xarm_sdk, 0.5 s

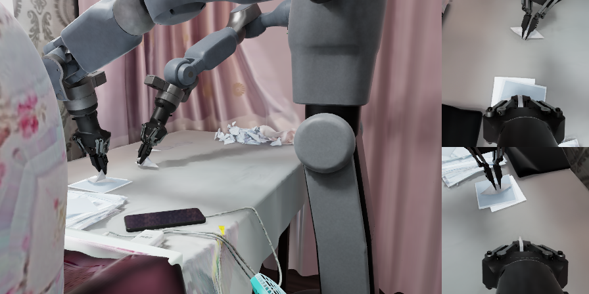R 523 131 26, 21 46 -86, 93 -36 4, 8. L 520 294 36, 4 -34 -94, -99 -11 0, 11. Camera -148 1044 294, 40 -89 -20, -91 -41 0
right.set_servo_cartesian([522.6, 130.5, 26.5, 177.7, -30.2, 69.9])
right.set_gripper_position(65)
left.set_servo_cartesian([520.5, 294.0, 35.5, -179.8, -20.1, -83.9])
left.set_gripper_position(93)

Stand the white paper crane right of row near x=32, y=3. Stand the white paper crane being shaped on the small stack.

right.set_servo_cartesian([524.4, 130.1, 24.5, 177.4, -30.1, 69.9])
right.set_gripper_position(50)
left.set_servo_cartesian([518.8, 294.6, 32.2, -180.0, -20.1, -83.8])
left.set_gripper_position(74)
